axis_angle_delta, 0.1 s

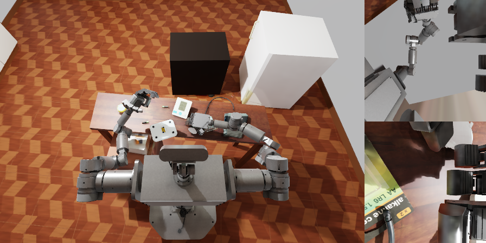R 446 -84 17, 8 11 -99, -68 -72 -13, 7, tips -60 -80 124, -61 -98 122, -32 -98 103, -6 -90 64. L 474 214 272, -72 -64 28, 68 -73 9, 89, tips -60 65 140, -78 164 130, -57 192 129, -11 105 33. Camera -151 7 1247, 46 -1 -89, -1 -100 0

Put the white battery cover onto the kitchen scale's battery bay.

right position: 0.1 0.0 0.0; gripper: 0.4; thumb: 0.0 0.0 0.0; index: 0.0 0.0 0.0; middle: 0.0 0.1 -0.1; ring: 0.0 0.0 -0.1
left position: 0.0 0.0 0.0; rotation: -0.94 0.02 0.33 0.1; gripper: 9.0; index: 0.0 0.0 0.0; ring: 0.0 0.0 0.0
